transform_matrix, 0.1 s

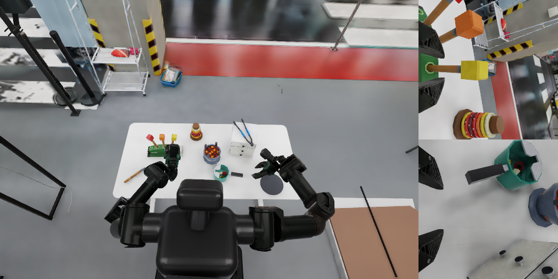R 441 -329 60, 19 52 -83, 87 -49 -11, 62. L 566 195 146, 89 13 -43, 5 -98 -21, 31. Camera -169 -22 1339, 55 -1 -83, 1 -100 2
right matrix: 0.462 0.867 0.188 0.441 0.703 -0.487 0.518 -0.329 0.541 -0.107 -0.834 0.060; gripper: 0.062
left matrix: 0.447 0.047 0.893 0.566 -0.165 -0.977 0.134 0.195 0.879 -0.208 -0.429 0.146; gripper: 0.031

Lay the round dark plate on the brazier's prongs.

right matrix: 0.559 0.806 0.193 0.447 0.702 -0.584 0.408 -0.352 0.442 -0.092 -0.892 0.056; gripper: 0.070
left matrix: 0.446 0.048 0.894 0.566 -0.165 -0.977 0.135 0.195 0.879 -0.208 -0.428 0.146; gripper: 0.032
